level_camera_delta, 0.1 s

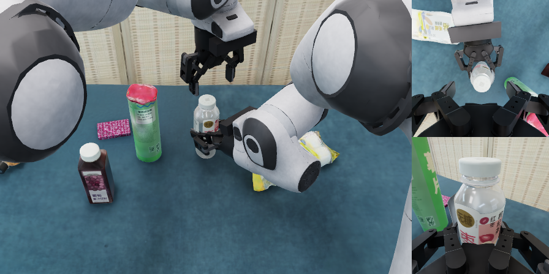R 17 682 675, -60 34 72, 77 0 64, 55. L 30 531 661, 3 100 -3, -84 1 -55, 85. Camera 765, 2 73 69, 100 -3 0

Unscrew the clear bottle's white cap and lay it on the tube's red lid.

R500500500500500500460 L491498511503498503499
